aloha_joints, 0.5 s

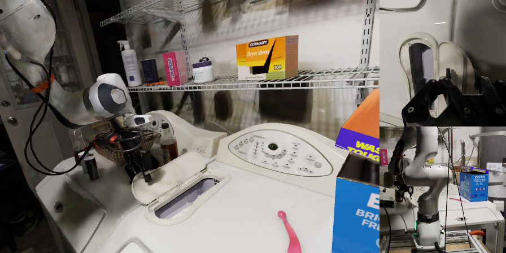R joints -1 7 21 -138 -26 139 36, 458 127 59, 3 -24 -97, -9 96 -25, 45. Camera 202 -486 412, 58 76 -29, 76 -64 -13
[-0.026, 0.128, 0.373, -2.413, -0.460, 2.419, 0.629, 0.50]

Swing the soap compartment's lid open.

[0.037, 0.257, 0.367, -2.325, -0.605, 2.358, 0.814, 0.51]
